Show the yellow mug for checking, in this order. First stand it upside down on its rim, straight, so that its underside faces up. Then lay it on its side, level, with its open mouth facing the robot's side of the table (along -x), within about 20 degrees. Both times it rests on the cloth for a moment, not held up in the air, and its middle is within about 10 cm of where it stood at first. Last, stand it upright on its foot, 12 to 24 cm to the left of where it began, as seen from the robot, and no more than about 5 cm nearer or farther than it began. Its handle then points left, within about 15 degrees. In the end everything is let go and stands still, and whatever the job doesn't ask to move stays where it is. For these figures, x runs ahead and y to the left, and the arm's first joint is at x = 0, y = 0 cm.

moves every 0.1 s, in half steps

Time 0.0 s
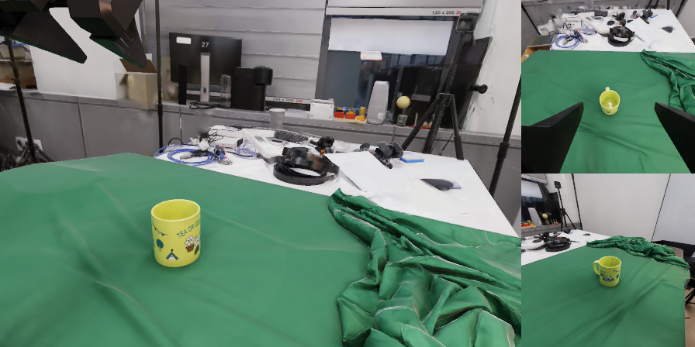C520 R458504340527564572594501465087

R499516512496498501500
R500534525491496502500
R500568548482494506488
R498592564473490508488
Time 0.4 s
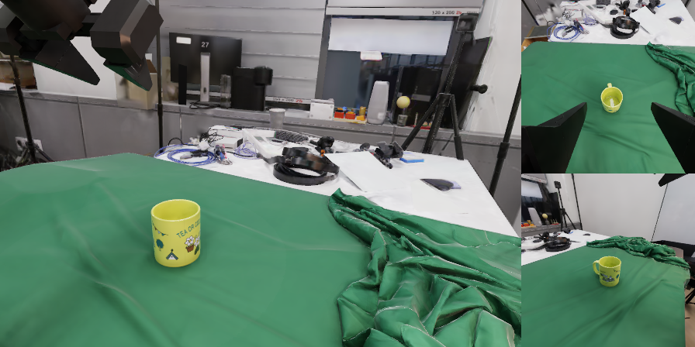C520 R458513346523570567595501468074

R498608574467490508485
R497608576465490508494
R497610576463490509483
R500610570458490510492
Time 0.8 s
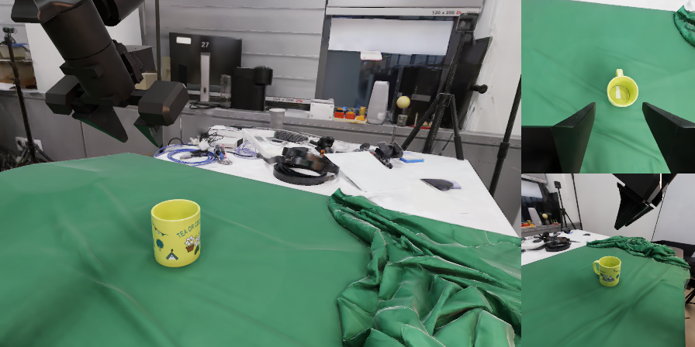C520 R457536361513587548597500475051

R498608564451490512478
R498606557447490513489
R498586541449492512489
R498570524454492511506
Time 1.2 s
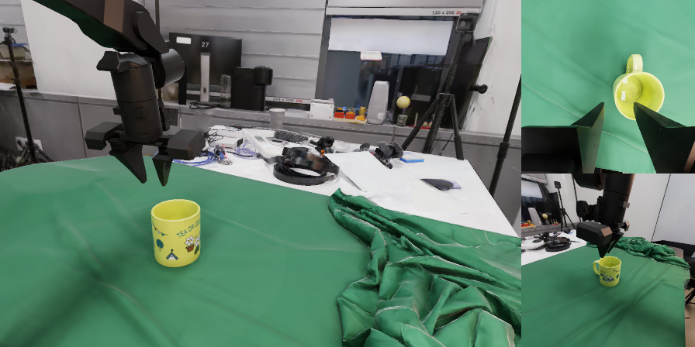C520 R456556371502599515598501481033

R499540510467494508500
R499522504478496505500
R502508500491500502500
hold
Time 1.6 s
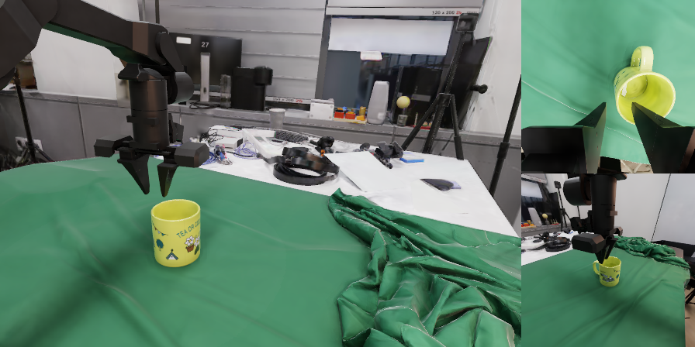C520 R456560371499600502599501483031

hold
hold
hold
R502512499498500501500
R501522496
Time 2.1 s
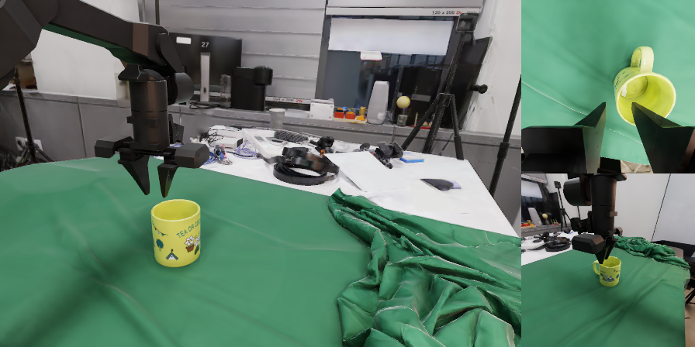C520 R456561371499600501599501483031

R500536494494502500500
R500542494494502500500
R501542496493502502500
R501542496
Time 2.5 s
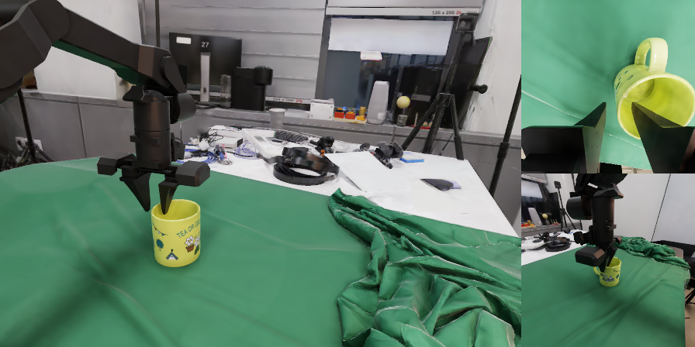C520 R456569370498600497598502482031

R500528500
R500520500498500500500
R500508500498500500469
R500504498498500500469
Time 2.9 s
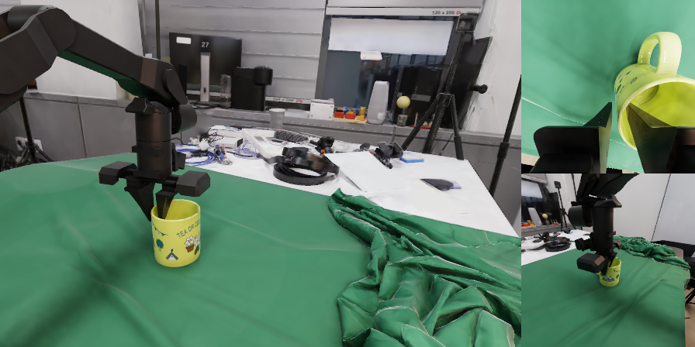C520 R456573370497600496598502482010

R500500500500500500483
hold
hold
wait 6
R498484500504500501497
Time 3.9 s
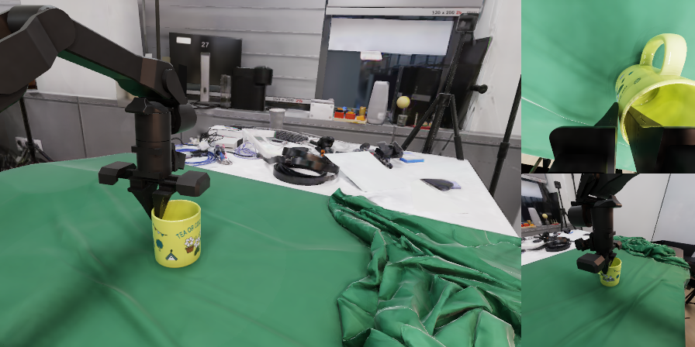C520 R456573370498600496598502482003

R498468500508500500497
R487458495527496501497
R482458491541492500497
R474472487550490498497
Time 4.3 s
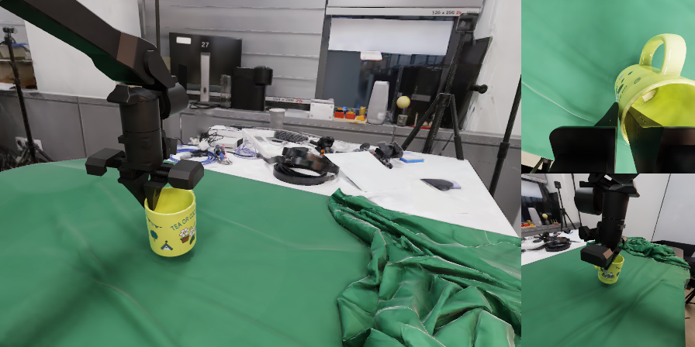C520 R454566368497599515599505486003

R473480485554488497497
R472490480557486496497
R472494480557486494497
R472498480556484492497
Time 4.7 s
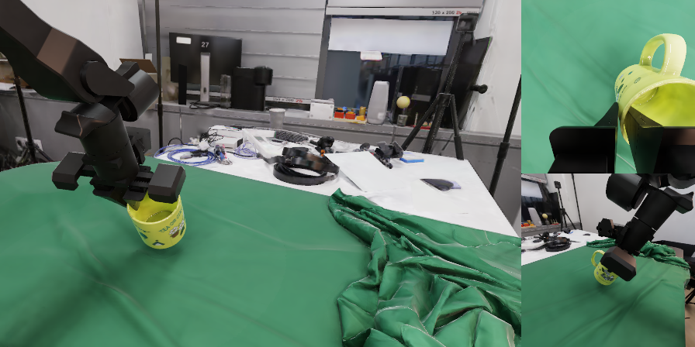C520 R448564364497586551600506497003

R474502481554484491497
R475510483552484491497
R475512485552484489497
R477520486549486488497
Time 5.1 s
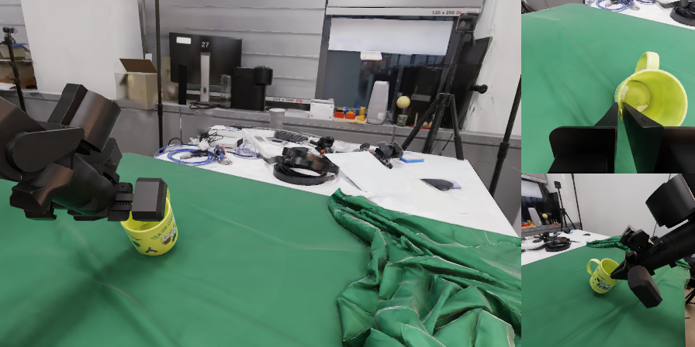C520 R443565361494561579600497509002

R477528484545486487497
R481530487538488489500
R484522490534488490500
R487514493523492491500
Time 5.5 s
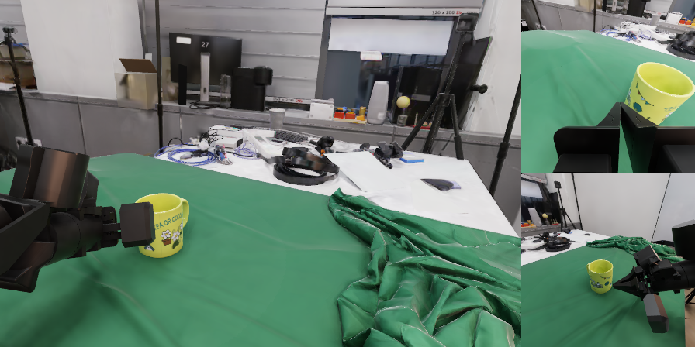C520 R440570359491539592598487515000

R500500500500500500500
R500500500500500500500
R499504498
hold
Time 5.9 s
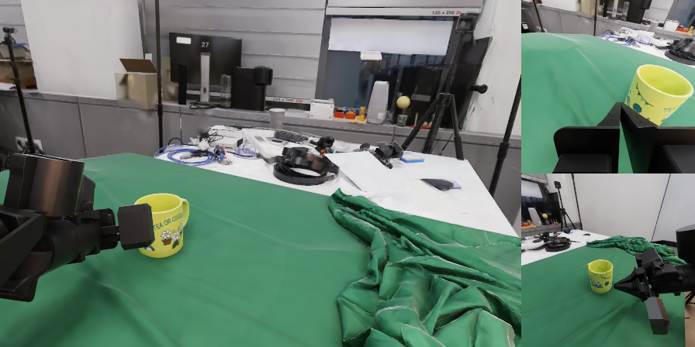C520 R440570359492537592598486514000

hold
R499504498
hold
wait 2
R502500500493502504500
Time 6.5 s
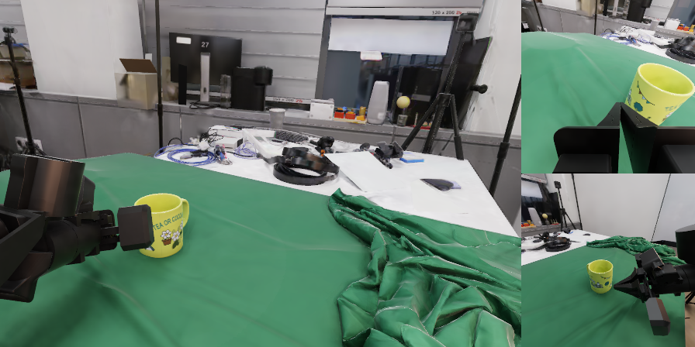C520 R440570358492538592598486515000

R500500502485504509500
R505490512473512516500
R506484516463516522500
R510474527457520522514
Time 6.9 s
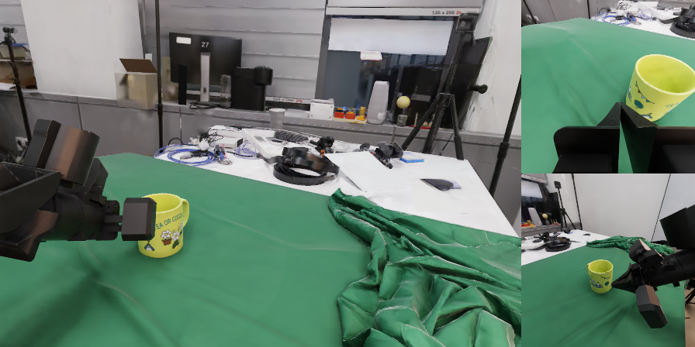C520 R440569361493556583600500508001

R513470530453520523505
R512464540451522521510
R517466546450524518500
R515474547448526516523
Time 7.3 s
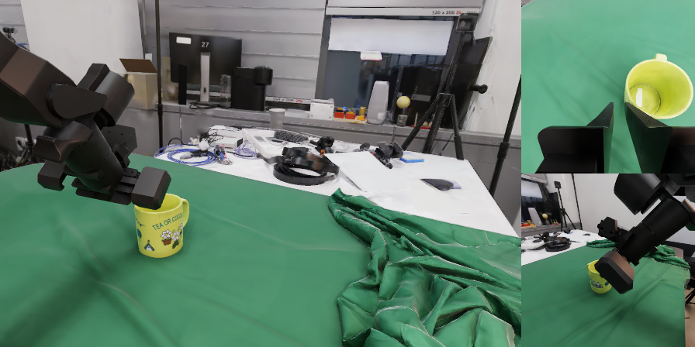C520 R443563369495580560599513490017

R519476548447528513514
R518486542446528509513
R513490536447526505500
R510498523454524503500
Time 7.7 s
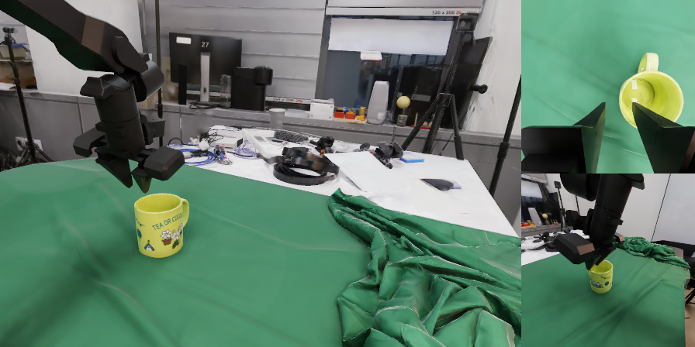C520 R446560377499596527594510468032

R507500512459520500500
R503500505471514499500
R502498500482508497500
R500498502494504499500
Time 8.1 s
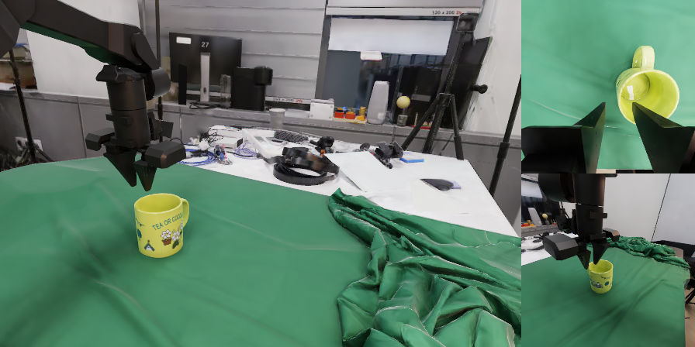C520 R447561379501600509591503459032

hold
hold
hold
hold
R502510500498500501500
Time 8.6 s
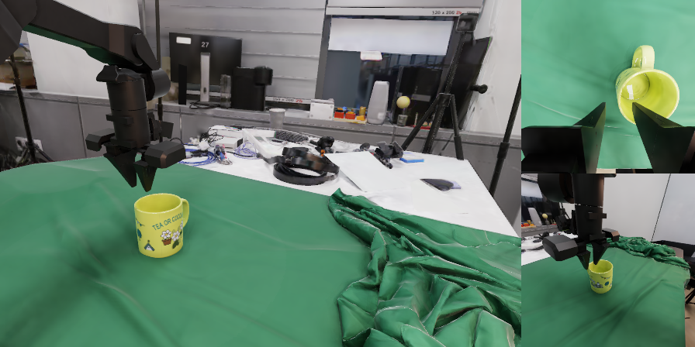C520 R447561379501600509591503458032

R500522500
R502534499496498501500
R502542499494498500500
R502542500494498500500
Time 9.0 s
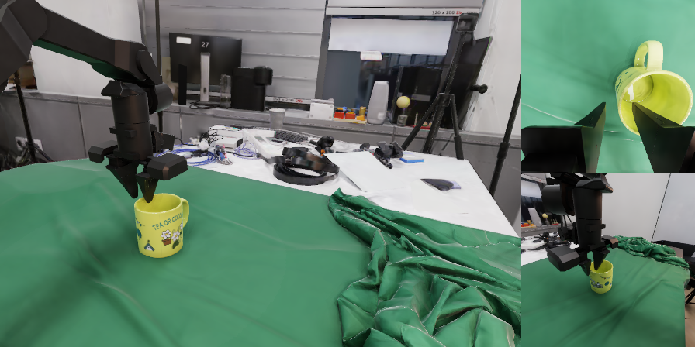C520 R447567378500600506591502459032

R502536500496498501500
R502526500
R500518502
R500510500498500500468
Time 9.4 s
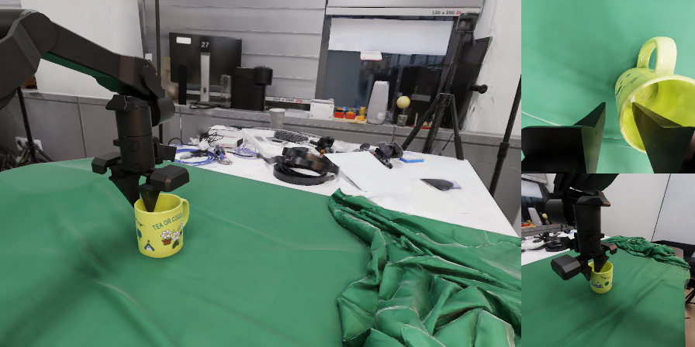C520 R447573378500600504591501460025

R502504500498500500468
R500502500498500500482
hold
hold
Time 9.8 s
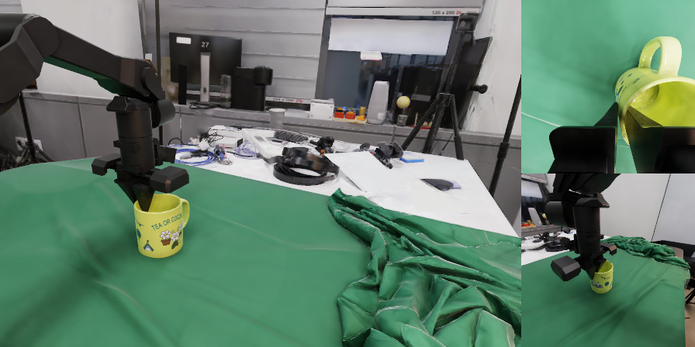C520 R447573378500600503592501460004

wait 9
R500492500
R502488500
R500484500
R500484498
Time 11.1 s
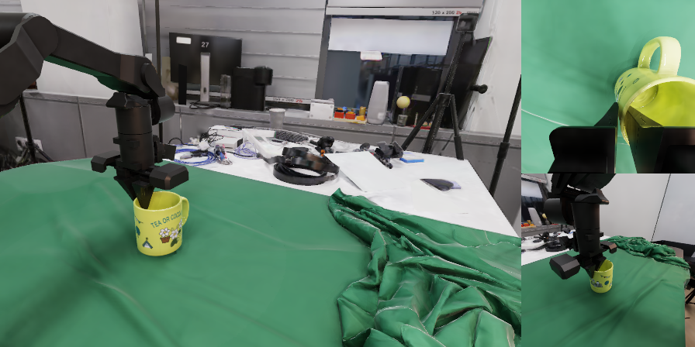C520 R447571378500600502592501460003

R500488500
R502494500
R502496500
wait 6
R500488498506498500497
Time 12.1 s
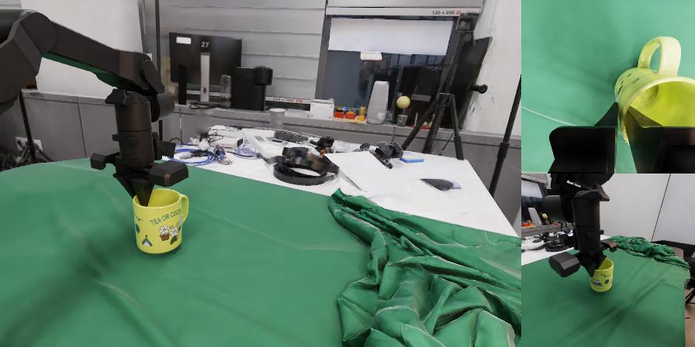C520 R447570378500600503592501460003

R497476497512496501497
R493474488525490500497
R487476480535484501497
R482482473544480499497
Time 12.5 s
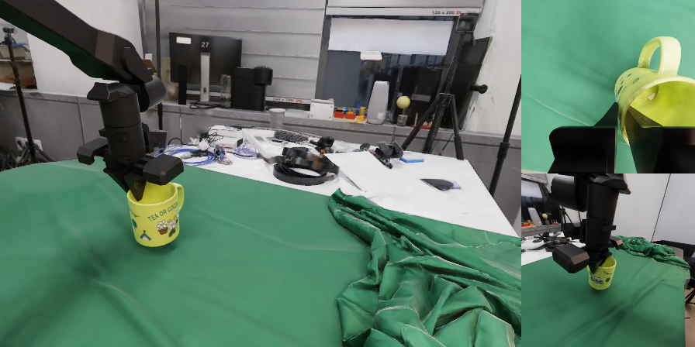C520 R445565375499598522594508468003

R481486470548478498497
R482494466549476494497
R484496467552474491497
R481504468551474488497
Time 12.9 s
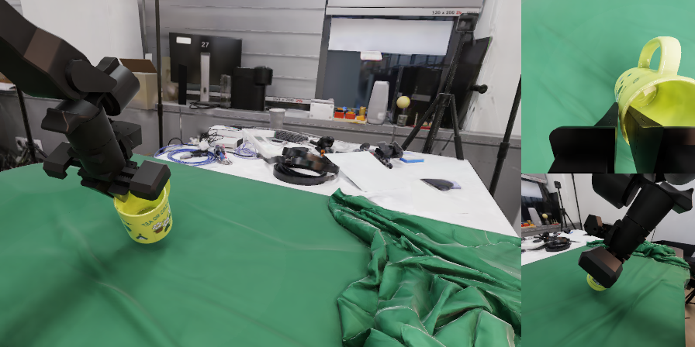C520 R441563369496584554599512488003

R481508468551476486497
R483514471550478484497
R483520471548478483497
R486526476546480483497
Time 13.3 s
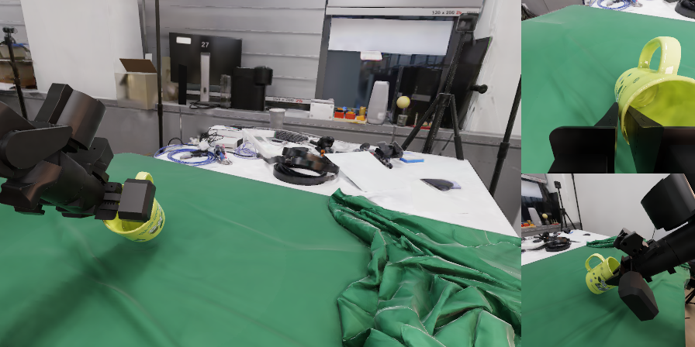C520 R438566363493562578600503507003

R485534478542482482497
R488530482537486483497
R490526483531488483497
R493518488521492489497
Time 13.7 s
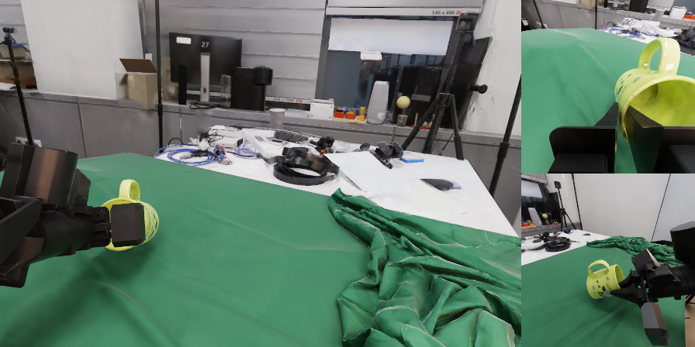C520 R436571360491542590598489515003

R496512491515496491497
R499506498507498496497
R499502498
hold
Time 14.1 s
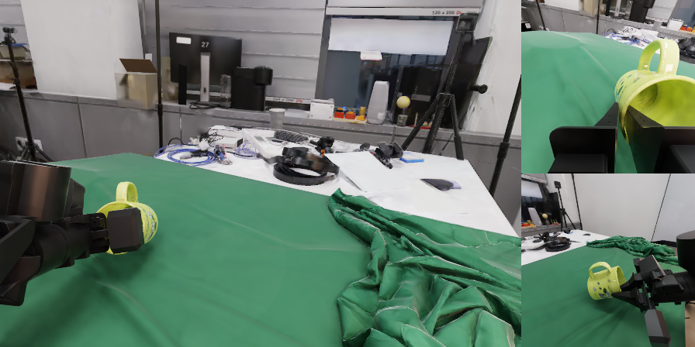C520 R436572359491537592598486516003

hold
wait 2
R500510498499502504497
R499520496500502508497
R502524486499502506497
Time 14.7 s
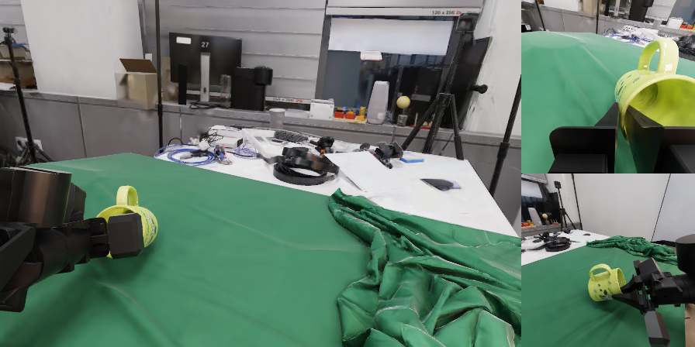C520 R436574359490536593598488515003

R505522479
R505530474
R506536477
R505534479
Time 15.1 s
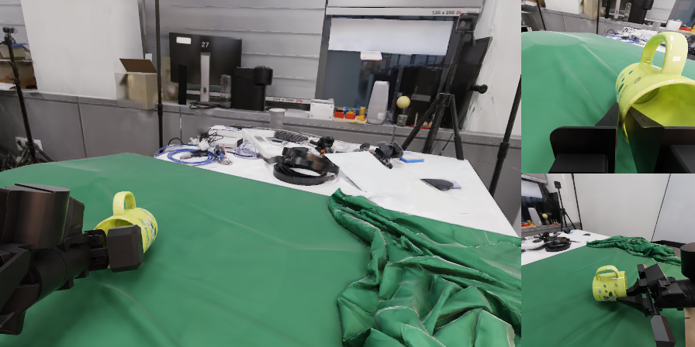C520 R437577355490535593598488515003

R505536481
R502530484
R501524488495500503497
R501516490495500503497
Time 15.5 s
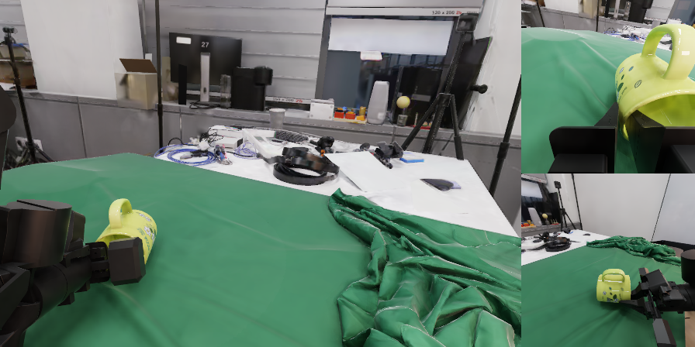C520 R437581354490535593598488515004

R500514492
R497510495
R499508496
R500508494
R500508494
R499508498
R499504498
R500504498
R500504498
hold
R499504498498500501522
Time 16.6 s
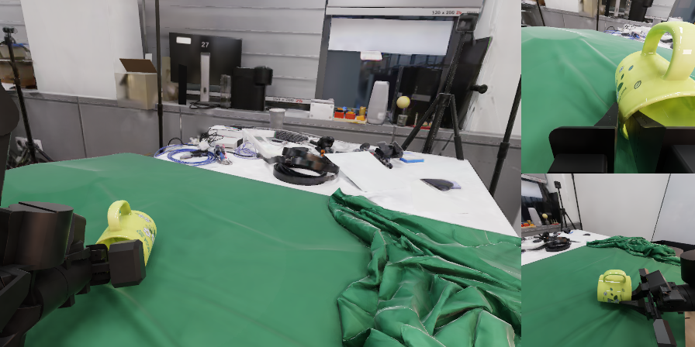C520 R438582353490536593598488515005

R499504498498500501522
R498502500500500500518
hold
hold
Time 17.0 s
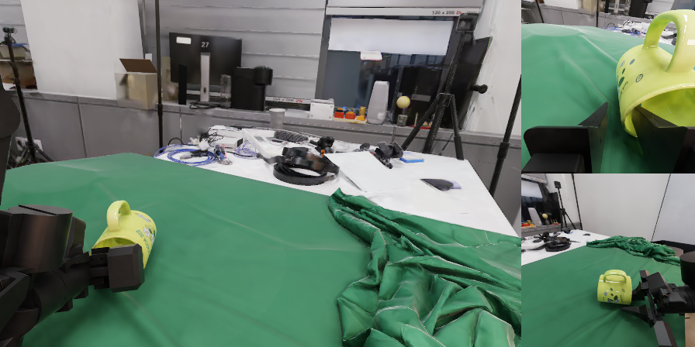C520 R437583352490537592598489515026

hold
hold
R502490484498504500500
R506480469498506500500
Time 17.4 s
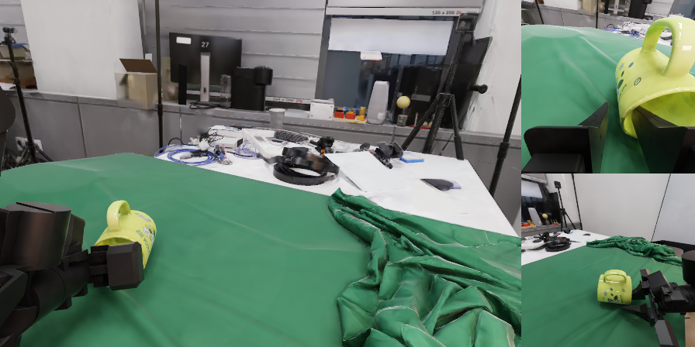C520 R438581351491537592598489514026

R509468457485508502500
R515460456476512504500
R515458467468512504500
R514462477467512506500
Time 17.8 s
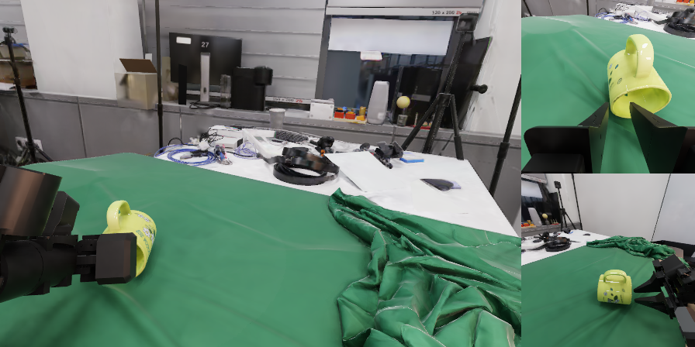C520 R440574343497552585599493508026

R514460487464510505500
R512456493462508505500
R514452503456506503506
R513450512452506502506
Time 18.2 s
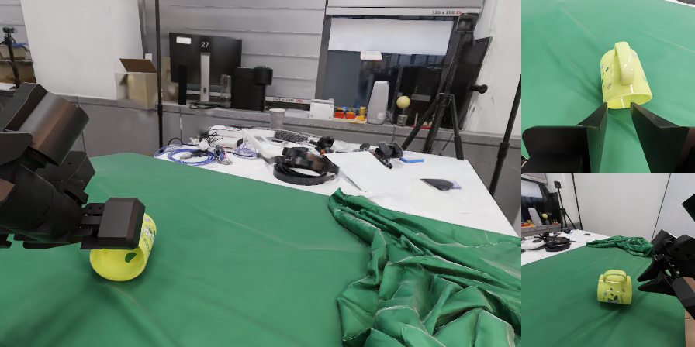C520 R443566343499572570600497504027

R514452524446504501510
R512456534442500500506
R510464548441498497509
R506474555441496495505
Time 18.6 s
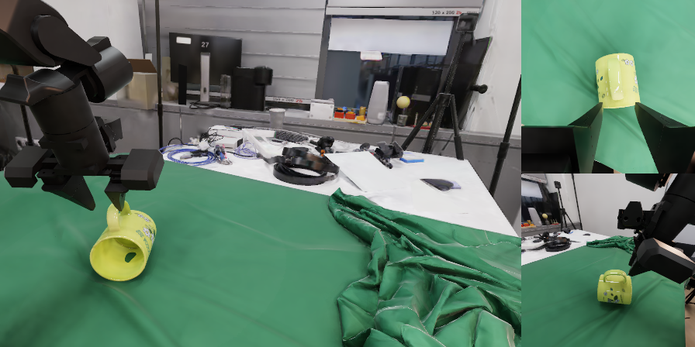C520 R445557351500595533600498505041

R501488560444492494500
R499494560446490492500
R497504553456492495500
R497508545464492495500
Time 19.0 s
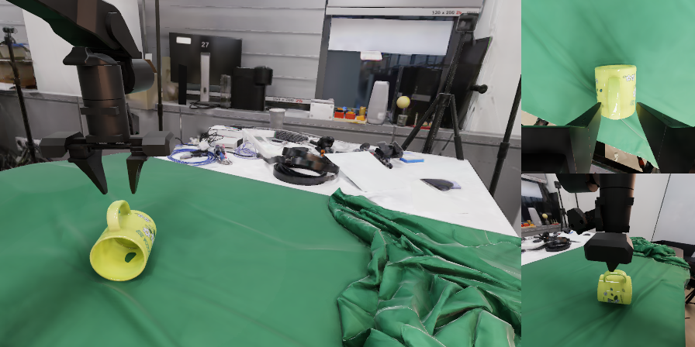C520 R445556363503600499599497512042

R498510532476494496500
R495508519486496497500
R498504508
R499502504
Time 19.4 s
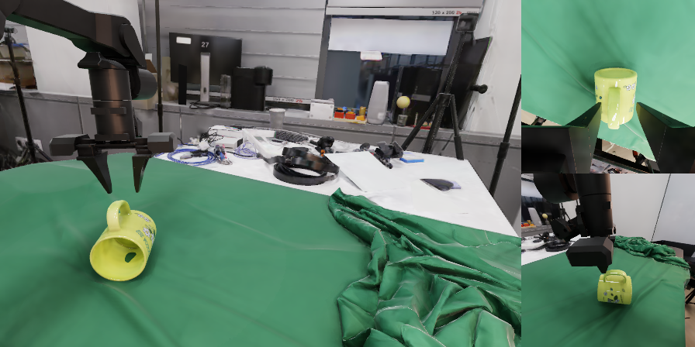C520 R444557366505599490599496515042

hold
hold
hold
R497514497497500497500
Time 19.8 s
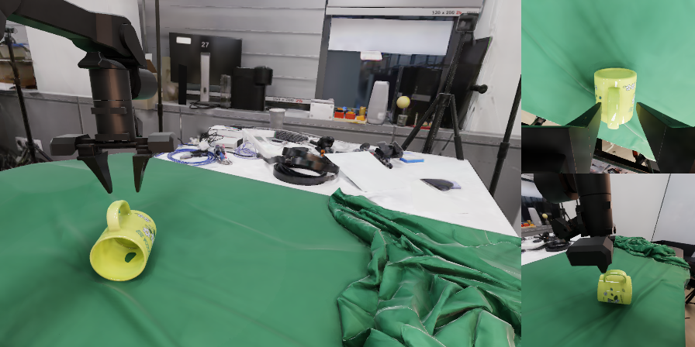C520 R444558366505599490599496514042

R495526497494500492500
R497534495492500490500
R500538494493500488500
R501530494494500490500
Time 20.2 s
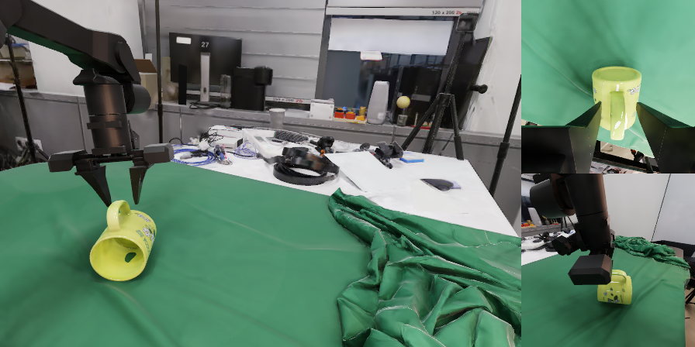C520 R444564365512598486598490515042

R503520497496500493500
R500510498499500498460
R500504498500500500460
R500502500500500500472
